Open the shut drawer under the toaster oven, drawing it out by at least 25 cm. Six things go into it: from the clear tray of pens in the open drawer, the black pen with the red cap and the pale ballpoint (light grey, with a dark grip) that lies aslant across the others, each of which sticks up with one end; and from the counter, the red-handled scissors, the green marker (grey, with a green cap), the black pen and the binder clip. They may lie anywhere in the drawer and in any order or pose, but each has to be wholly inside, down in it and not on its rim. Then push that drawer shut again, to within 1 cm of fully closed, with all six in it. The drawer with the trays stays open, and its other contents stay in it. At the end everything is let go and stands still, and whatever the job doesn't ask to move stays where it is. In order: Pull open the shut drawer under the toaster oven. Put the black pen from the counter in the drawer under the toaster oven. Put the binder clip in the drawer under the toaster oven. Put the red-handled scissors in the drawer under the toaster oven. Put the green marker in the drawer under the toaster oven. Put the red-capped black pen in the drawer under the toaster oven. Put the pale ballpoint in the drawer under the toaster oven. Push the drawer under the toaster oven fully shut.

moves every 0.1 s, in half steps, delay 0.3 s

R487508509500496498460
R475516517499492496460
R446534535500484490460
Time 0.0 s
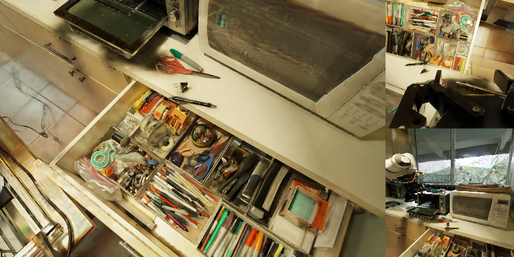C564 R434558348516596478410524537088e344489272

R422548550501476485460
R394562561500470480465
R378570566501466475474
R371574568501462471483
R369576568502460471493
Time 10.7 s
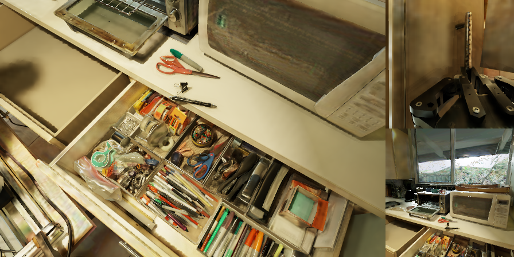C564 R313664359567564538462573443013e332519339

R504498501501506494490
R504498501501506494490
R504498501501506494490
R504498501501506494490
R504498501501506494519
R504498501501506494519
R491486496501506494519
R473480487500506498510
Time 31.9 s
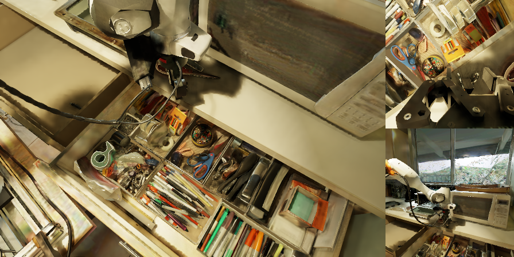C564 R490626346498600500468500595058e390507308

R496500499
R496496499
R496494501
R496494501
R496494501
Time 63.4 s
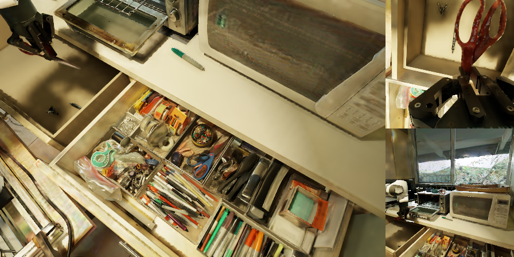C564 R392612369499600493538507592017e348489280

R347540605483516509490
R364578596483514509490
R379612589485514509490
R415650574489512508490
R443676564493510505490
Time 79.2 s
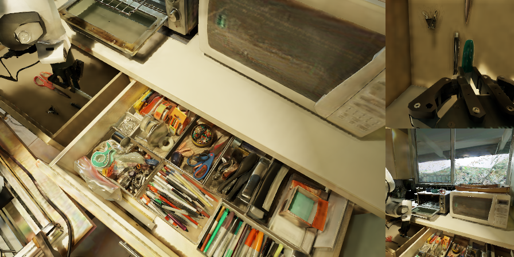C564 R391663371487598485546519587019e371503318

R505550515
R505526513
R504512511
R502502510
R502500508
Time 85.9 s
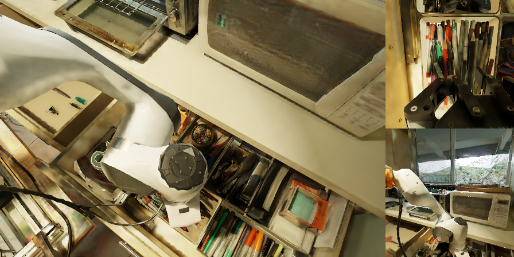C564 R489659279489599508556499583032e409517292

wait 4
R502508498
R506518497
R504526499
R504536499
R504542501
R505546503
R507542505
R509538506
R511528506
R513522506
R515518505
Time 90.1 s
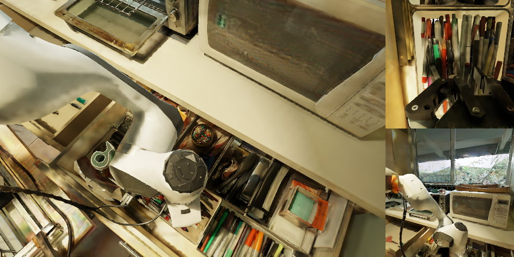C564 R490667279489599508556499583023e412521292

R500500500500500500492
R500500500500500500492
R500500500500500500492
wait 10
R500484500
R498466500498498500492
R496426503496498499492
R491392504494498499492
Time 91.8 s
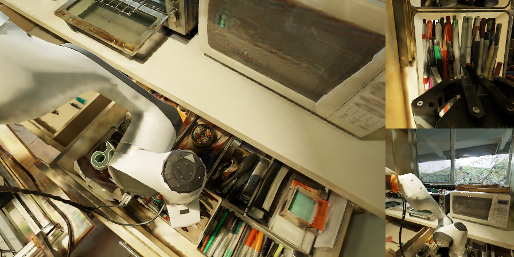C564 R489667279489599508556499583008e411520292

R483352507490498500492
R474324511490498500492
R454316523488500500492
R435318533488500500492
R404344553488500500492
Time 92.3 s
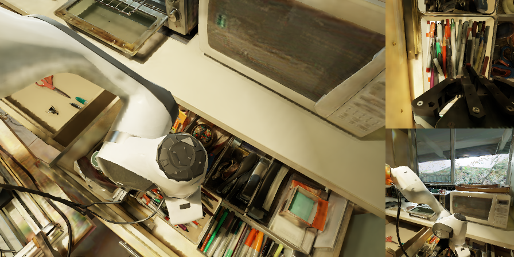C564 R490651280490599506554500584008e404513292

R381366570487500498492
R358406587487500498492
R344436598487502496492
R338466601489502496492
R336484601489502496492
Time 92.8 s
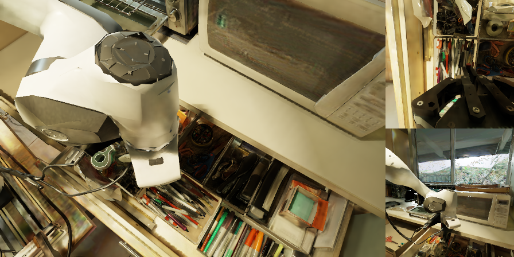C564 R476619290491600498551506586008e379495286

R340492600489500494492
R346494597488500492492
R350494598490500492492
R354494598490502492492
R356494597490502492492
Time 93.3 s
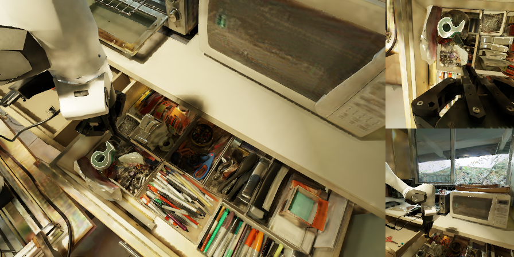C564 R449616309491599492549511586008e360489277

R358492595488502492492
R358492597488502492492
R356492599489502494492
R357494603491504496492
R357498605491504496492
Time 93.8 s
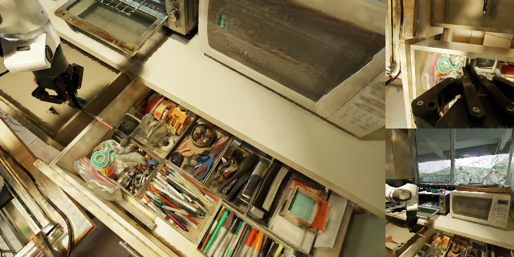C564 R417617332494599485547516587008e347489272

R361516604489504496492
R364534606489502496492
R379576599489502498492
R397610598492504500492
R427648584494506501492
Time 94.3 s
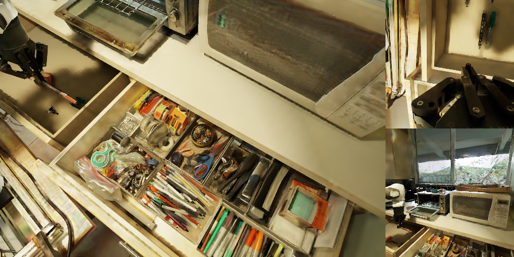C564 R388618350498598480546518587008e345489275

R449676571494506503492
R476694554494506503492
R490704543496506503492
R497698535496504503492
R502692532
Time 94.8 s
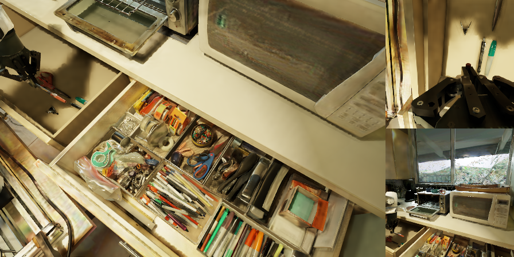C564 R373641359499597478546520587008e353492295

R504662532
R504636532
R504600532
R504572530
R505546527
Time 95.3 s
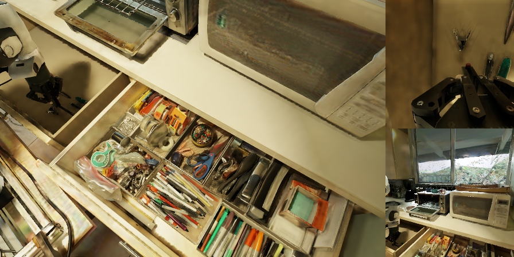C564 R372671360497597476546523586008e367504321

R505530526
R507520523
R506516521
R506516519
R506516519
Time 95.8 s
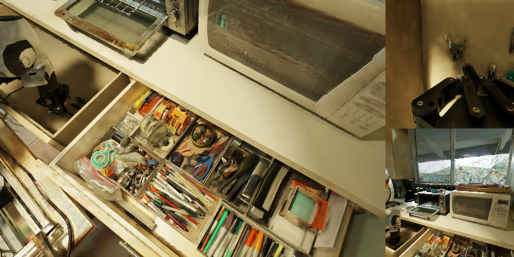C564 R372678361496597475546524586008e370511329

R505516515
R502512510
R501508506
hold
hold
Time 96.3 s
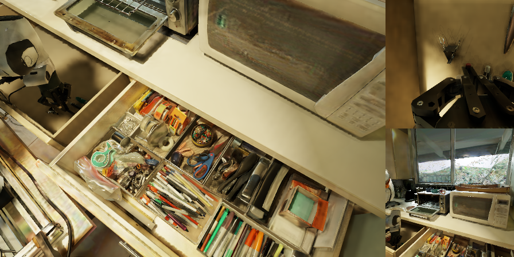C564 R372680363498597476547522585008e370512330

hold
R500496498
R500496498
R500496498
R500496498
R500496498
R500496498
R500496498
R500496498
R500496498
R500496498
R500496498
R500496498
R500496498
R499498496
R499498496
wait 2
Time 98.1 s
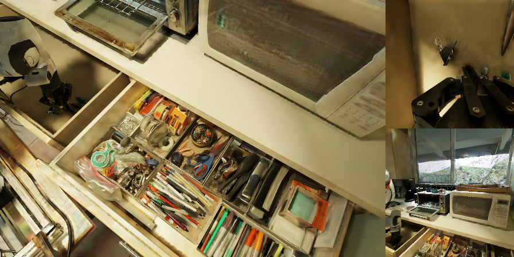C564 R373680364498597476547522585008e371513331

hold
R500500500500500500517
R500500500500500500517
R500482500500500500516
R500464500500500500507
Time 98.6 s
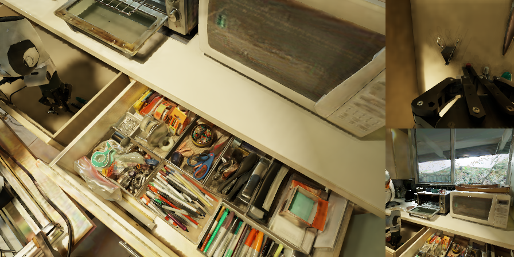C564 R373680364498597476547522585009e370512331

R500424500
R497388496
R499348494
R500320490
R505304483
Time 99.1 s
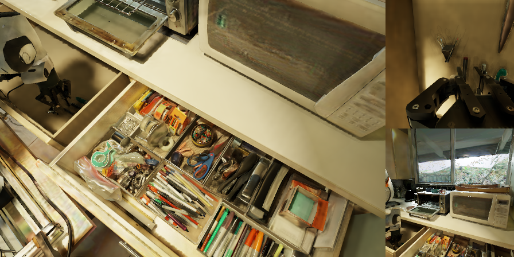C564 R372673365499597477547521586025e367507324

R508298476
R526306458
R542318443
R572350419505498505500
R593380402509496506500
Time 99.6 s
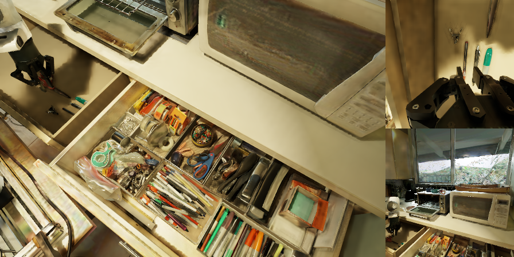C564 R374640364499597476548522585025e356493300

R612422386512494510500
R621454377512492510500
R624478374510492510500
R628492375510490508500
R632498381509490506500
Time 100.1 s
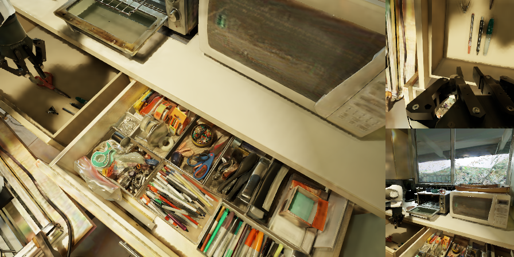C564 R393618348498598481546518587025e345489275

R636502384511490504500
R639502387511490504500
R641504387511490504500
R645504388509492504500
R653504387507492505500
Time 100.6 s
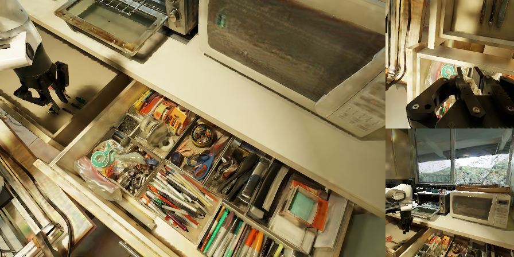C564 R415618326495599486542515590025e343489267

R661506385505492505500
R667510384505490505500
R669518384505490505500
R669526384505492507500
R667546384503492507500
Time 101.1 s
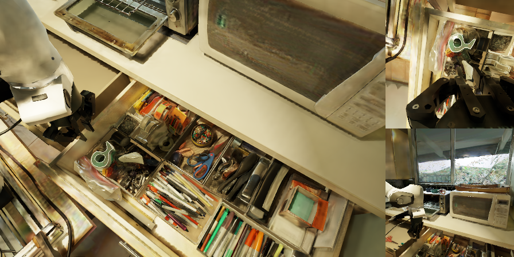C564 R441617301493600494537508592025e351489269

R667564386503492507500
R656596392503490507500
R648622400503488507500
R624654417503488507500
R607674430503488506500
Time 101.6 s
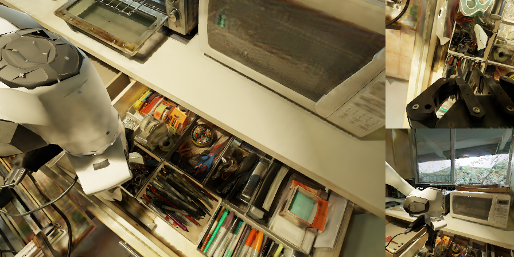C564 R463621282491600501534502594025e368492278

R577670456501490506500
R556656475501492504500
R541620490
R533588500
R529552501
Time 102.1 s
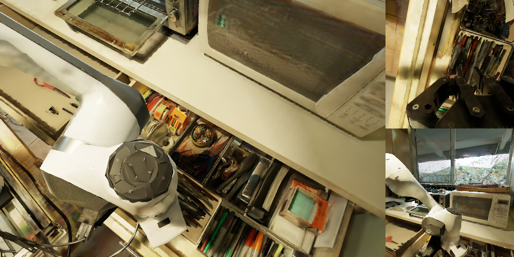C564 R478648268486599504529500596025e396505289

R529530501
R526516499
R524514499
R522514500
R520516500
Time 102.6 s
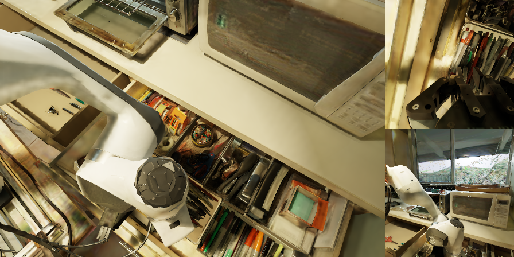C564 R479657268486599503528501596025e405513291

R518516499
R512514498
R508510498
R504504499
hold
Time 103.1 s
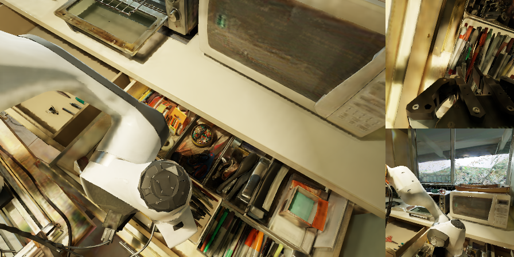C564 R482658268486599504528500596025e406514291

R500496502
R498496500
R496496501
R496496501
R496496501
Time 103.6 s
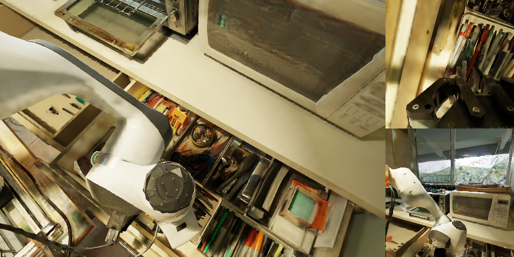C564 R483659268487599504528500596025e407515291

R496496501
R496496501
R496496501
R496496501
R496496501
R496496501
R496496501
R496498501
R496498501
R496500501
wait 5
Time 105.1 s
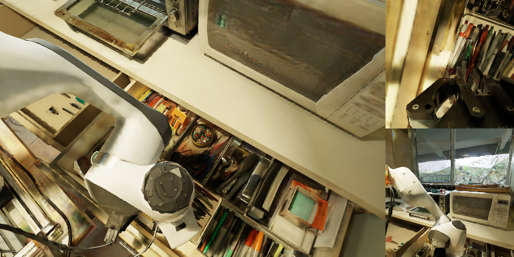C564 R482659268486599505528499596025e407515291

R498510500
R498518500
R498528500500496500500
R498534502
R500540502
R502542500500496500500
R504540497
R505536495500496500500
R507528495
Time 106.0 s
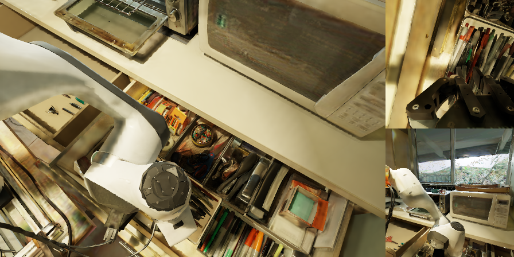C564 R481661269486599504527500596025e407515291

R509522494
R509518496
R509516496
R509514496
R511512496
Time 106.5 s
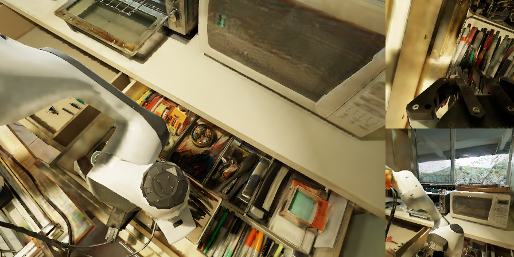C564 R480665269486599503525500597025e409517292

R510508498
R508504500
R504500501
hold
hold
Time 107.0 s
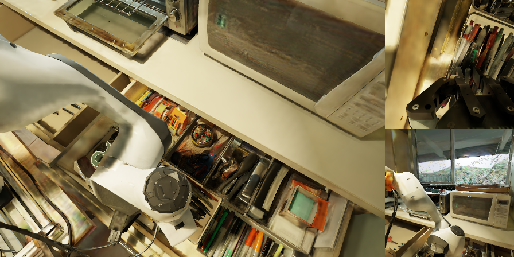C564 R481667268486599504525500597025e410518291

R496498501
R496498501
R496498501
R496498501
R496498501
R496498501
R496498501
R496498501
R496498501
R496498501
R496498501
R496498501
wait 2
R498496500500500500475
R498496500500500500475
R498496500500500500479
R498498500500500500488
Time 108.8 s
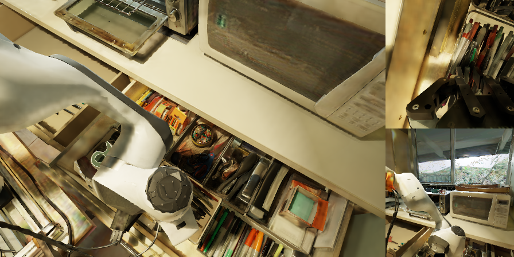C564 R481667268486599504525500597021e410519291

R498498500500500500493
R498498500500500500493
R498498500500500500493
hold
hold
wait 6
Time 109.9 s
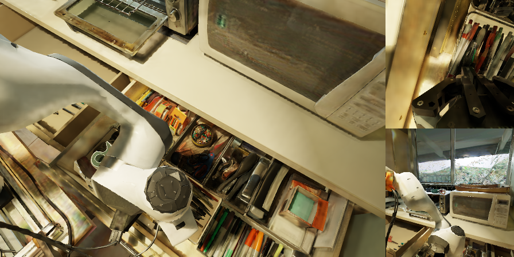C564 R481666268486599504525499597007e410518291

hold
hold
hold
hold
R500482500
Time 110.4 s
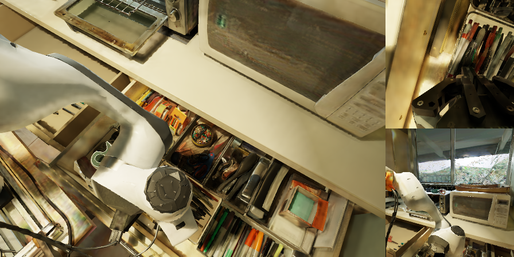C564 R481666268486599504525499597007e410518291

R498464500
R496422503496500499493
R491384504
R487344507494502499493
R482318510494502499493
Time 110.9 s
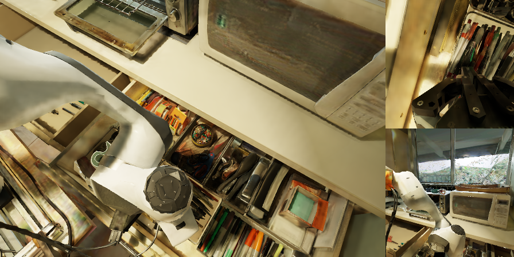C564 R482664268487599504525499597007e408516291

R474304513493502497493
R467302517493504497493
R443314533493504497493
R426326549491504498493
R396358573491504496493
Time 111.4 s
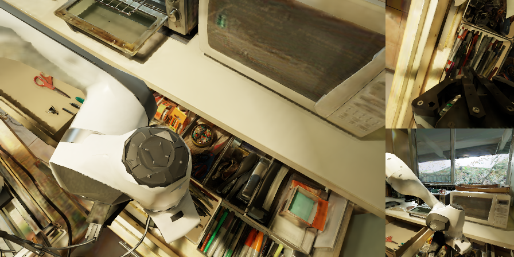C564 R481635269487599500524503597007e393503288

R375386592491504496493
R356428608493504493493
R345456614493502493493
R341480615493502493493
R341492613493502493493
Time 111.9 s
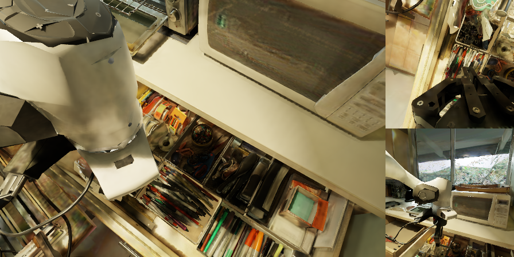C564 R464605282487599495526509596007e364491276

R344496610492502491493
R346496607492504491493
R350496607490504492493
R352494606492504491493
R352494610495504493493
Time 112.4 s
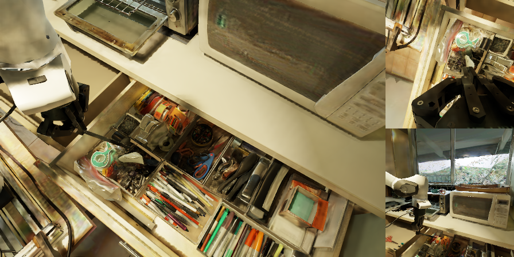C564 R434603306488599491526512596007e343490265

R351494615495506495493
R351494615495506495493
R354496616495506495493
R355496616493504495493
R356498618493504497493
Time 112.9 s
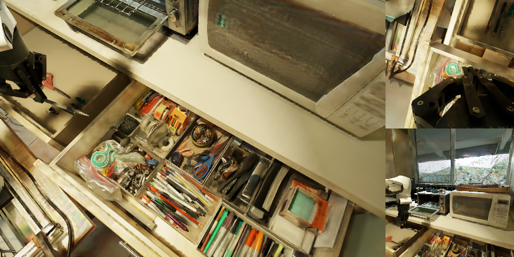C564 R404604327491599486527516595007e332492258

R354498620493504497493
R355496626492504500493
R355496632492506500493
R352498639490506502493
R350510641488506502493
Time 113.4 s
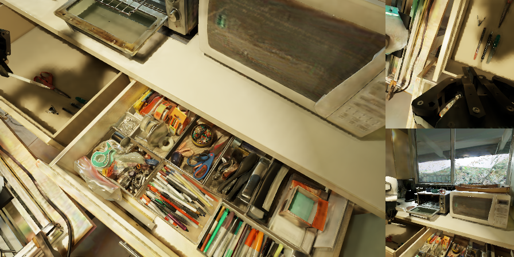C564 R376604347494598483528518594007e332492260

R349522644489504504493
R356558640489504506493
R361590635489504506493
R388634618491504508493
R413666598493504507493
